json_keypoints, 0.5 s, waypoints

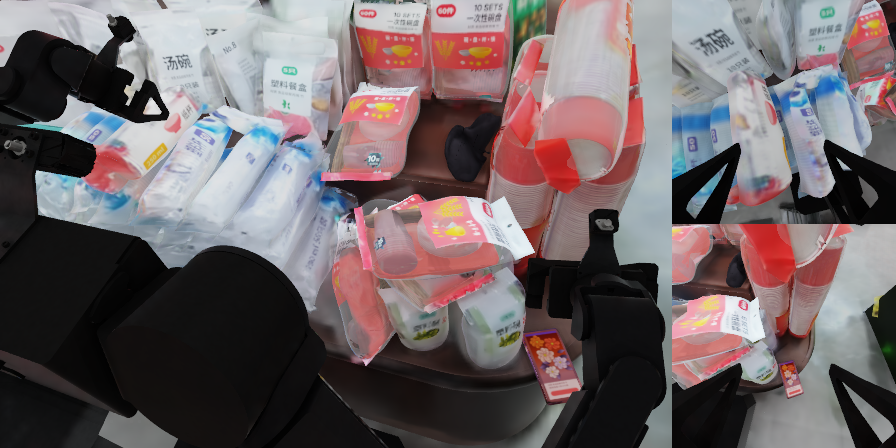R 322 -500 371, 77 13 -62, 17 -99 1, 100. L 387 206 530, 50 -6 -86, -21 -98 -5, 99. Camera -95 -396 966, 55 33 -77, 33 -93 -16
{"right": {"points": [228.9, -515.1, 445.9, 311.7, -441.1, 370.7, 331.5, -559.0, 371.5]}, "left": {"points": [326.7, 213.1, 633.9, 373.9, 147.7, 526.9, 399.1, 264.1, 533.4]}}

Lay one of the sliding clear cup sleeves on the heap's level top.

{"right": {"points": [228.6, -566.1, 408.5, 303.3, -494.9, 323.1, 321.3, -612.8, 323.8]}, "left": {"points": [352.0, 195.9, 642.6, 385.0, 132.8, 529.2, 407.8, 249.6, 533.4]}}
